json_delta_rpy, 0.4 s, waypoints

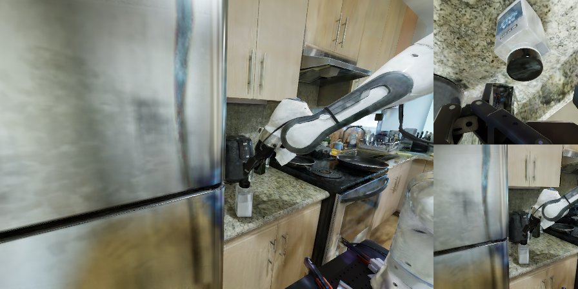R 425 253 227, 39 18 -90, -42 91 0, 88. Camera -58 617 484, 91 -37 -21, -38 -93 0

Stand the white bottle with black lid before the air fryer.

{"arm": {"position": {"x": 23.8, "y": 10.0, "z": -65.3}, "rotation": {"roll": -0.1, "pitch": 0.1, "yaw": 0.0}}}
